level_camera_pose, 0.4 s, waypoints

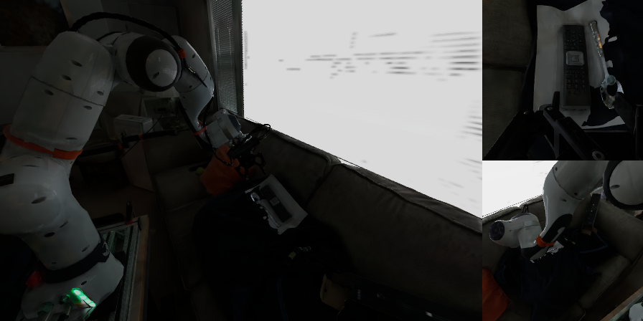R 70 490 774, 51 83 -23, -85 44 -30, 67. Camera 969, -1 46 89, 100 2 0
R518623444551583477415544470067

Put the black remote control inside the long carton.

R527643448552582477416545470068
